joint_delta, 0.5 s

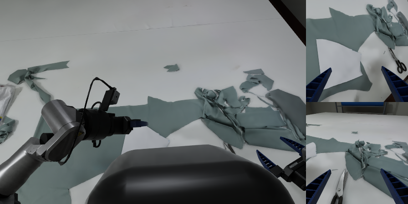R joints 30 -40 -30 -105 57 -46 10, 342 -415 149, 89 37 -27, 39 -92 0, 102. L joints -45 49 -28 -111 -113 -68 -130, 453 45 174, 39 -59 -71, -31 -81 49, 101. Camera 25 -6 838, 62 -3 -78, -8 -100 -2

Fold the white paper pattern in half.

L498524523502533492516501
